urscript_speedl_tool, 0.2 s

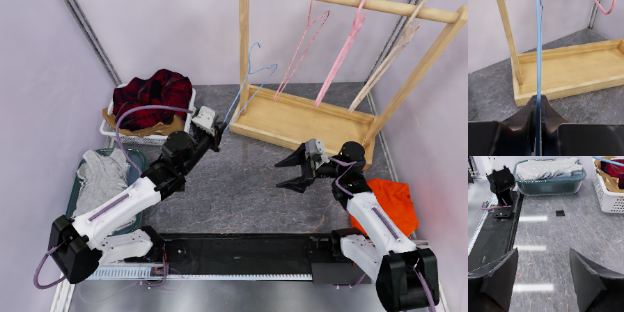R 108 728 342, -100 0 1, 1 0 100, 59. L -59 658 475, 54 4 84, 84 3 -54, 3. Camera 967, -3 87 49, 100 4 0

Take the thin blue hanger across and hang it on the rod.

speedl(in_tool([0.000, 0.000, 0.000, 0.00, 0.00, 0.00]), a=5) # right
rq_move(75) # right
speedl(in_tool([0.104, 0.005, 0.011, 0.02, 0.04, -0.01]), a=5) # left
rq_move(255) # left
